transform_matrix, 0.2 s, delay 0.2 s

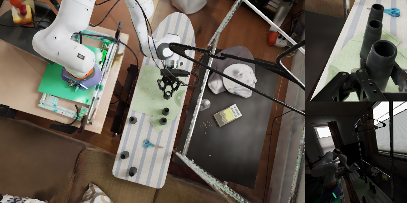R 453 43 233, 21 -81 -55, -96 -26 2, 36. Camera 435 -202 1425, -5 15 -99, 95 30 0
matrix: 0.157 -0.965 0.212 0.453 -0.524 -0.263 -0.810 0.043 0.837 0.017 -0.546 0.233; gripper: 0.036

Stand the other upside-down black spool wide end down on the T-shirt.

matrix: 0.133 -0.966 0.223 0.467 -0.484 -0.259 -0.836 0.016 0.865 0.003 -0.502 0.211; gripper: 0.000
